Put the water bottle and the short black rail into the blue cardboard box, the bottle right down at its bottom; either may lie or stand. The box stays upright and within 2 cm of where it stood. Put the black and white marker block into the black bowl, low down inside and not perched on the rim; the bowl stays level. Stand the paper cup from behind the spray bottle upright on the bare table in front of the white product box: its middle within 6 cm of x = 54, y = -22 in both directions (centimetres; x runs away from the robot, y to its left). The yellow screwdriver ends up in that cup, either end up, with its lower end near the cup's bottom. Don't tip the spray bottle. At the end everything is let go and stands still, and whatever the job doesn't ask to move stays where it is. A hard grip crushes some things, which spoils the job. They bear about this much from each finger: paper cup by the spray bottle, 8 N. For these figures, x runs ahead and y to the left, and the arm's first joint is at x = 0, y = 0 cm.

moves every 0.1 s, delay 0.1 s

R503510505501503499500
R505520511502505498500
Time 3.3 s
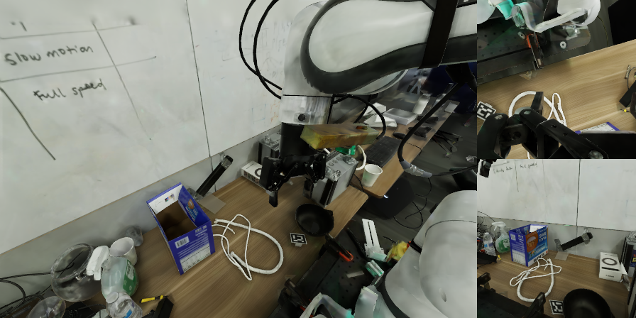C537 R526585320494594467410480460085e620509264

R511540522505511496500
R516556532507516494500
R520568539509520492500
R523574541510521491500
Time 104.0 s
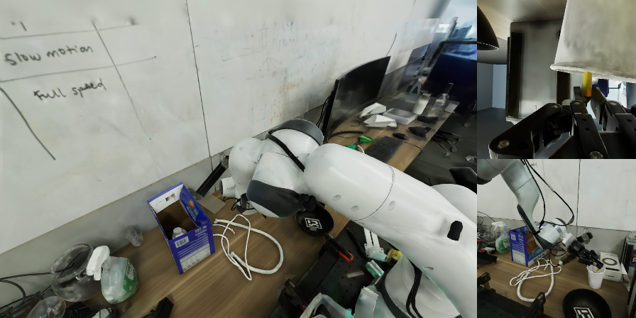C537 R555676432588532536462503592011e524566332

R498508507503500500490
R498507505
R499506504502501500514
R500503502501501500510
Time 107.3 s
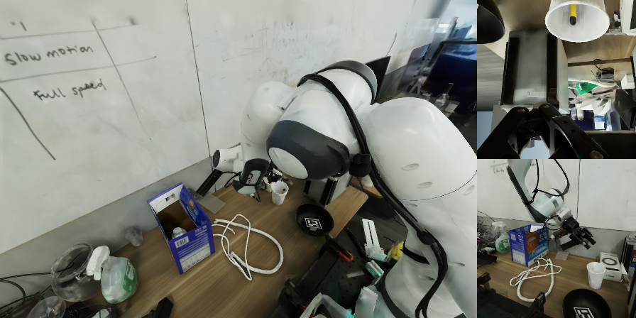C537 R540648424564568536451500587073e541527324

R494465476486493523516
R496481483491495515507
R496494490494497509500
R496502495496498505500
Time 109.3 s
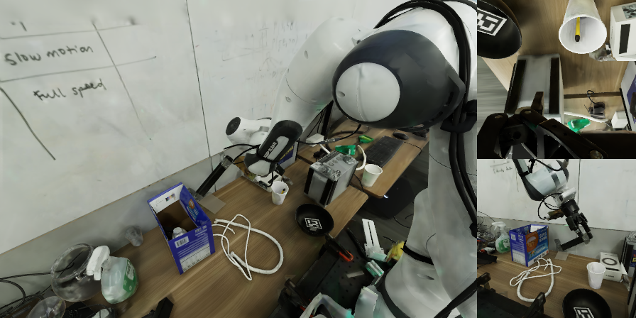C537 R538642420550581531446501584085e556514321

hold
hold
hold
hold
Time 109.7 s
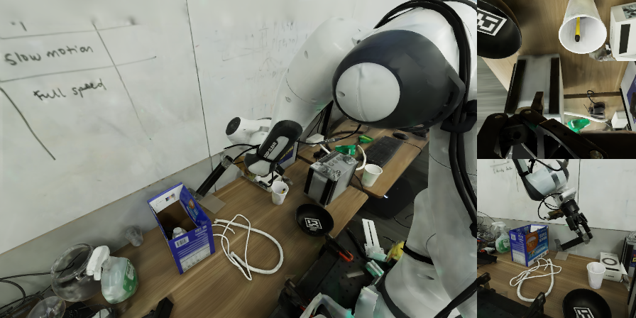C537 R538642420550581531446501584085e556514321

hold
hold
hold
hold
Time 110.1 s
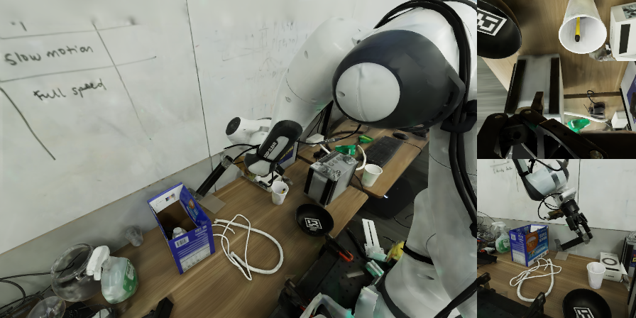C537 R538642420550581531446501584085e556514321

done
